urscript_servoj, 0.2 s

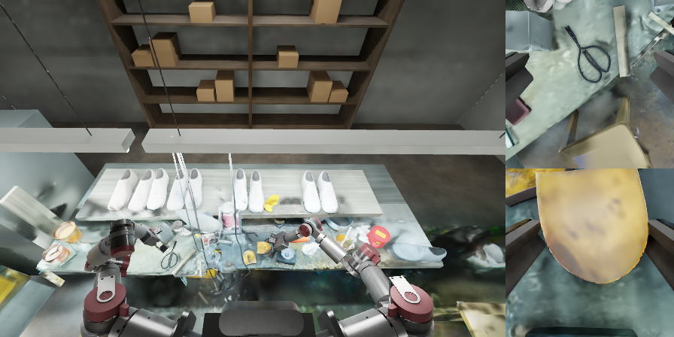R joints 151 -76 -139 -48 73 66 -47, 439 -64 44, 9 51 -85, 98 -17 0, 69. L joints 32 48 -66 -123 -71 129 -29, 370 454 301, 27 -2 -96, -64 -75 -17, 82. Camera -71 21 1292, 68 -1 -73, 0 -100 1
servoj([2.6271, -1.3269, -2.4267, -0.8304, 1.2745, 1.1582, -0.8173]) # right
rq_move(42) # right
servoj([0.5534, 0.8386, -1.1437, -2.1403, -1.2475, 2.2508, -0.5051]) # left
rq_move(1) # left

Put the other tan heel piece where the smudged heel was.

servoj([2.6830, -1.4745, -2.4373, -0.7395, 1.1571, 1.0874, -0.6192]) # right
rq_move(83) # right
